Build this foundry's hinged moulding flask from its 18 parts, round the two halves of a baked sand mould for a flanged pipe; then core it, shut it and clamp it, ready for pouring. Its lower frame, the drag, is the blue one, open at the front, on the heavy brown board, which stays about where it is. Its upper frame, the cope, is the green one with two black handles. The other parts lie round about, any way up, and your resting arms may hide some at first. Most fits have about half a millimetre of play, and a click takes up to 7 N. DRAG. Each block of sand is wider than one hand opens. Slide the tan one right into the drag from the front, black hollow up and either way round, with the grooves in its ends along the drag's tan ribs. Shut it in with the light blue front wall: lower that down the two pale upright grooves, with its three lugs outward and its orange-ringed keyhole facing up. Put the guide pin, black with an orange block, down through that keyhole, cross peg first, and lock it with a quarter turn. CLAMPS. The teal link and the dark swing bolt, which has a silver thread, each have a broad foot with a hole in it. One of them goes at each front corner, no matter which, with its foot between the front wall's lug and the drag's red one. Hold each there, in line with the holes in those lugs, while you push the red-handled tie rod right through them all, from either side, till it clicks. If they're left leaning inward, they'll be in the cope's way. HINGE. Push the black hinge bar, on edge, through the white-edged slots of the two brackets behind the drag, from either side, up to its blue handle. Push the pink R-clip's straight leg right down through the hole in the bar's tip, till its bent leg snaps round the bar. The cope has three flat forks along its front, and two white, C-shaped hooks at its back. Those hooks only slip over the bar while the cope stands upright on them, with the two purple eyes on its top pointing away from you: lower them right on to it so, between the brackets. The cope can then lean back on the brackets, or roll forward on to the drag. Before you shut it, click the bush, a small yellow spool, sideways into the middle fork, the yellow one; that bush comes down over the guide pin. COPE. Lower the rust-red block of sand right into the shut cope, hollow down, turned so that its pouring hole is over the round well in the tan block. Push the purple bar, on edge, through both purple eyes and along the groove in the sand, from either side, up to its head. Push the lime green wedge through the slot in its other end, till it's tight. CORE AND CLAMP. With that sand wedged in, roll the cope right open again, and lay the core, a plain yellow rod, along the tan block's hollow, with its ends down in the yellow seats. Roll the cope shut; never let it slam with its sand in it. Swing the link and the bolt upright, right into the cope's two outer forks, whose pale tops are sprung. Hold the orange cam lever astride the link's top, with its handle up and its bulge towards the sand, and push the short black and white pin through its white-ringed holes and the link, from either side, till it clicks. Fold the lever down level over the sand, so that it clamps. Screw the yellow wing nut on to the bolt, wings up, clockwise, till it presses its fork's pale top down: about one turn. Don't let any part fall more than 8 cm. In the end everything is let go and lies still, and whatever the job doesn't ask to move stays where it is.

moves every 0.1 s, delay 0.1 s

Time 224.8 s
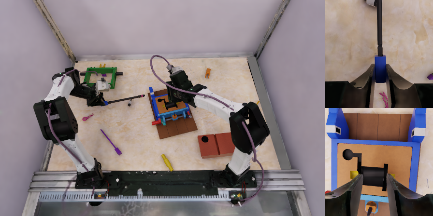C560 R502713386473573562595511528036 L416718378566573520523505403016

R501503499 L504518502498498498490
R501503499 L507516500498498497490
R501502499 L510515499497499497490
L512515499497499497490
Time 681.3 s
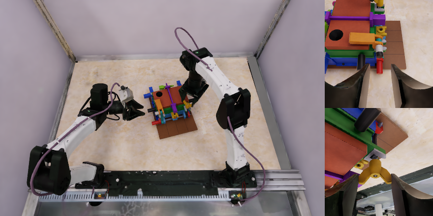C560 R522706372502599490579492439050 L469696355594524526527497404033

R500503503503535499490
R500503503502534499490
R499503503502534499490
R499503502502534499490
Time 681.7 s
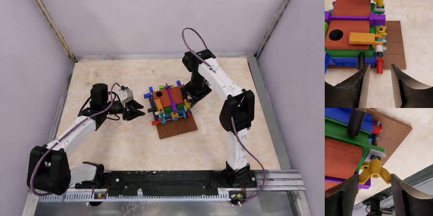C560 R522706372501600490559491420049 L469696355594524526527497404033

R498503502502534499490
R499503502502534499490
R499503502502534499490
R499503501502534499490
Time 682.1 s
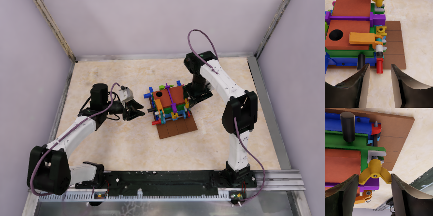C560 R523706371500600491532491406049 L469696355594524526527497404033

R499503500501534499490
R499503500501526499490
R499503500501518499490
R499502501502511499518
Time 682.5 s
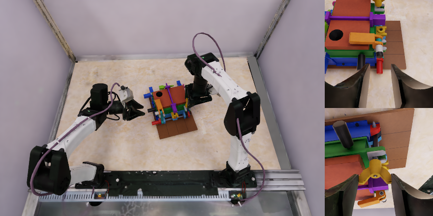C560 R523707371499600491511491401049 L469696355594524526527497404033

R499502501502508499518
R499502501502506500518
R500502499501505499500
R501500497500503499500
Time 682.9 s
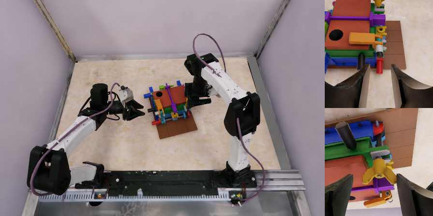C560 R523708372498600492505492400066 L469696355594524526527497404033

R501497497
R501496498
R503496499501492500500
R503497500501485500500
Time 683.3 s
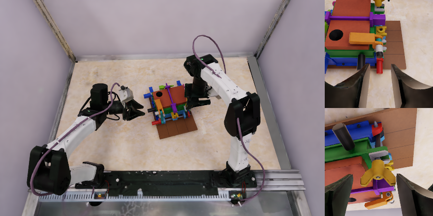C560 R522708372498600492503492400067 L469696355594524526527497404033

R503499501500477501500
R502499502500473501500
R501498504500470501500
R501500504499469501500
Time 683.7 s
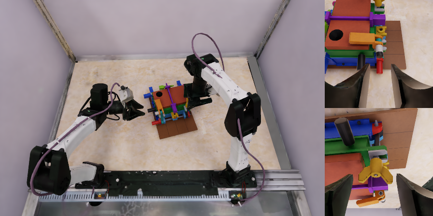C560 R522706372498600494519495402067 L469696355594524526527497404033

R501505502497468500500
R502509500496468498500
R502510499495468498500
R503508500496468499500
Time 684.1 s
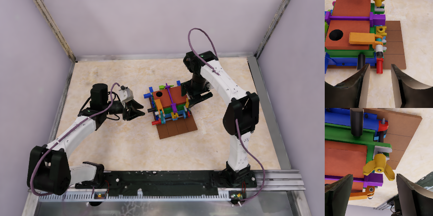C560 R521705373498600496543497410067 L469696355594524526527497404033

R503507500496468499500
R503507499496467499500
R502507499496467499500
R502507499496467499500
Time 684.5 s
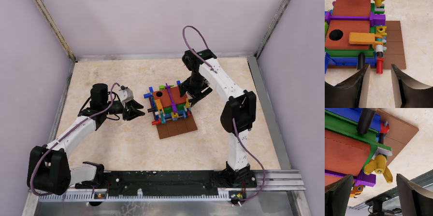C560 R521705374499600496565498424067 L469696355594524526527497404033

R501508499496467499500
R500508499496467499500
R500508499496467499500
R500508499496467499500
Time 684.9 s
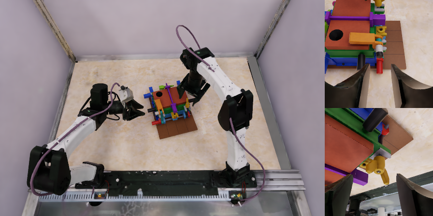C560 R520705374500600496583498444067 L469696355594524526527497404033

R501507499496467499500
R501507500496467499500
R501508500496468499500
R501508500496468499500
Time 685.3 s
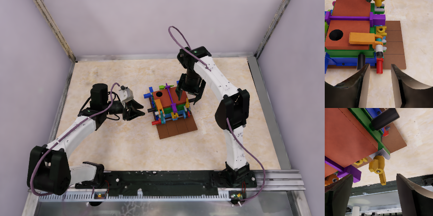C560 R519704374501600497595498468067 L469696355594524526527497404033

R501509499496468499500
R501508500496467499500
R501508500496475499500
R501508501496482499500
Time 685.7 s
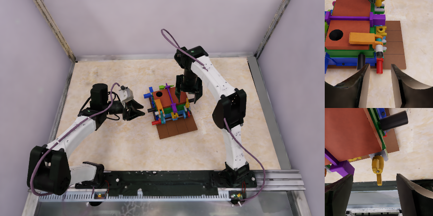C560 R519704373501600497600498493067 L469696355594524526527497404033

R502509501496489499500
R502508501497493499500
R501508502497494499500
R501509502497495499500
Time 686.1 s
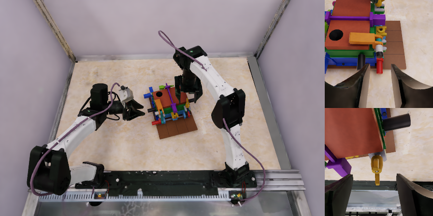C560 R519705373502600496600498502067 L469696355594524526527497404033

R501508502497496499500
R500506501498498499500
hold
R500498500
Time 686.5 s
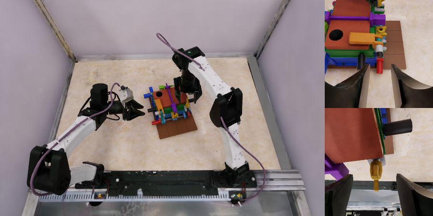C560 R519707373504600494600497506067 L469696355594524526527497404033

R500497500
hold
hold
R500499500500493501500
R499499500500485501500
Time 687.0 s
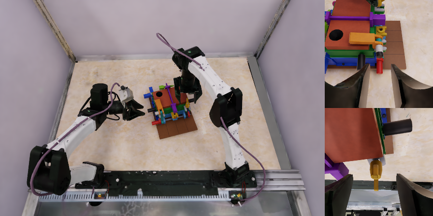C560 R519707373504600494600497506067 L469696355594524526527497404033

R499499500500479501500
R498500499500475501500
R497503498499472501500
R498505497498471500500
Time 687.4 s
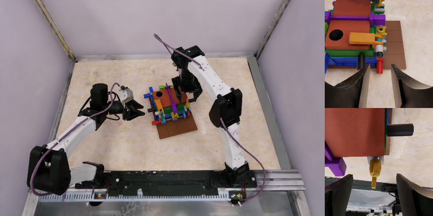C560 R519705373503600496597498523067 L469696355594524526527497404033

R498505498498471500500
R498504499498471501500
R499504498498471501500
R499503498498471501500
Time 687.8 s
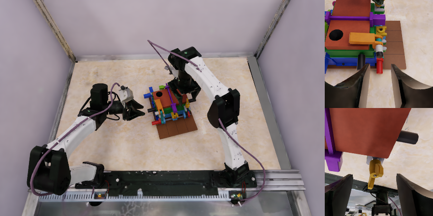C560 R518706373503600497586499551067 L469696355594524526527497404033

R499503497498471500500
R498503496498471501500
R498504496498471501500
R499504496498471501500
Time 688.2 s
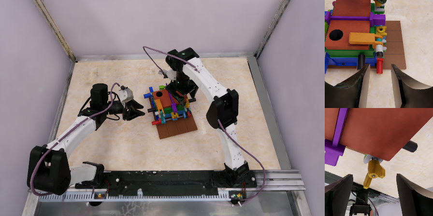C560 R518706373503600498572500569067 L469696355594524526527497404033

R500504496498471501500
R499503496499471501500
R499500496500471502500
R498498496500471502500
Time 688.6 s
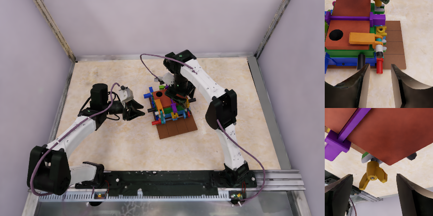C560 R518708371505600495552502586067 L469696355594524526527497404033

R498495498502471504500
R497492500503471505500
R498492499503471505500
R497492500503471505500
